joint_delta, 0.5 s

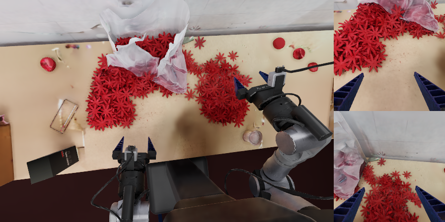R joints -11 -7 -8 -139 -15 88 -92, 441 -220 250, 81 13 -57, 14 -99 -2, 103. L joints 49 17 -11 -140 11 29 92, 243 225 111, 80 -11 -59, -13 -99 2, 103. Camera 318 168 892, 4 -11 -99, -10 -99 10

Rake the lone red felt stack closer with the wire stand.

L437527610479573618425481
